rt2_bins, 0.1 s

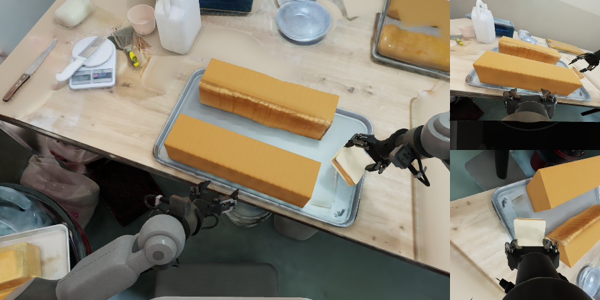R 508 -413 69, 25 25 -94, 66 67 35, 83. L 412 -28 81, 66 -43 -62, -35 -90 25, 89. Camera 115 -34 935, 43 0 -90, 1 -100 0

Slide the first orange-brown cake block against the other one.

0 128 128 128 131 128 126 25 130 126 125 129 128 128 0
